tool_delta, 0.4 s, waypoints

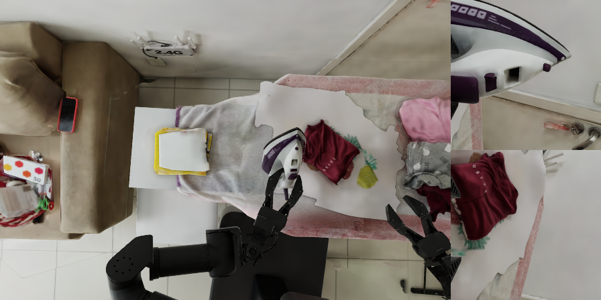R 554 922 -134, -39 46 79, 89 -1 45, 57. L 195 863 -44, 43 29 85, 90 -20 -39, 46. Camera 1089, 0 100 4, 100 0 0

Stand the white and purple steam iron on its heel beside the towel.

R474500471493503506515 L450412433492536520455
